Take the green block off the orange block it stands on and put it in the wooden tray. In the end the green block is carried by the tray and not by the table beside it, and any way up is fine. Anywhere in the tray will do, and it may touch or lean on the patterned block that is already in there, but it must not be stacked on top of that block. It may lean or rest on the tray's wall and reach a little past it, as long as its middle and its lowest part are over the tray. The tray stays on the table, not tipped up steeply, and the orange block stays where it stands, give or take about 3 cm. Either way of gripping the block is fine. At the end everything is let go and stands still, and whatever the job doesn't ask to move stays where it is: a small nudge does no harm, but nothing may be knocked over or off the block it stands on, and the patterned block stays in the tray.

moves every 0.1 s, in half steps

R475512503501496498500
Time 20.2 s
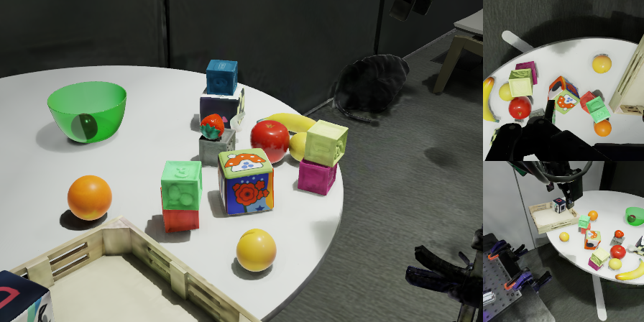C531 R555558425469595498448481417087e649461341

R449524504502490494500
R426534508503486493500
R411538513504484491500
R405540519504484491500
R403540523504484489500
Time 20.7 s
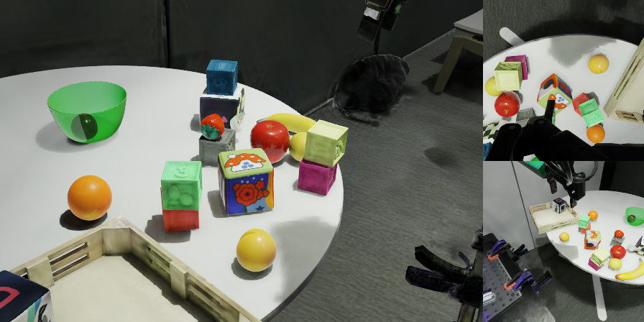C531 R543564424473596497454485412087e640457349

R403540525504482489500
R402542527504482491500
R402542527504482491500
R402542527504482491500
R402544527504482491500
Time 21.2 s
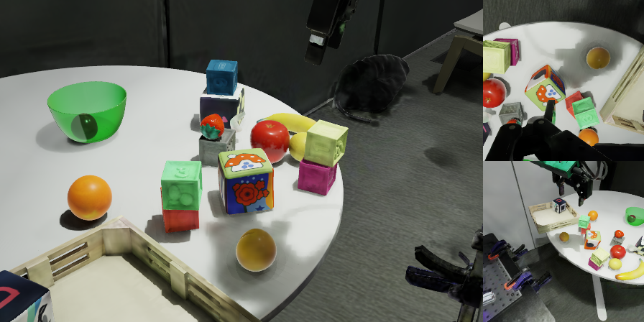C531 R528572426480598497462489408087e622455358

R402544527504482491500
R402546527504482491500
R403546525504480491500
R401548524504480491500
R402548522503480493500
